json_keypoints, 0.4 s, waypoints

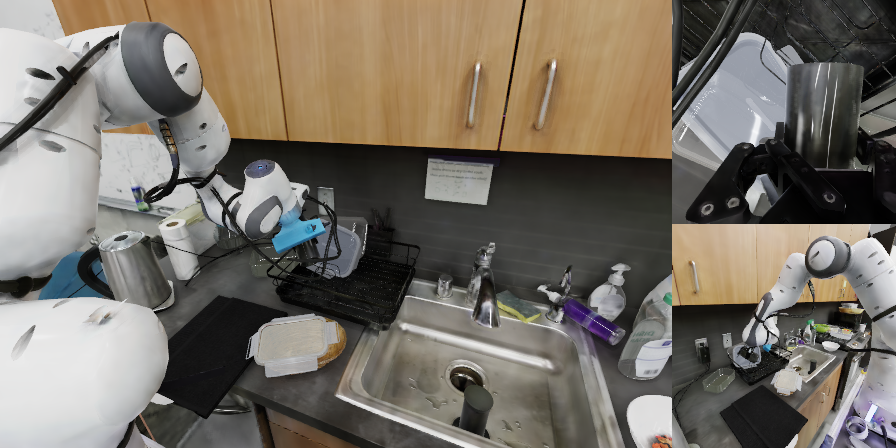R 687 100 296, 48 1 -87, -54 79 -29, 65. Camera -61 -336 808, 81 36 -46, 38 -93 -6
{"arm": {"points": [629.3, 99.4, 401.4, 710.3, 66.5, 308.8, 664.5, 134.1, 284.0]}}

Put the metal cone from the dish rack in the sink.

{"arm": {"points": [515.0, -14.2, 434.6, 569.9, -37.0, 327.9, 545.2, -0.3, 317.0]}}
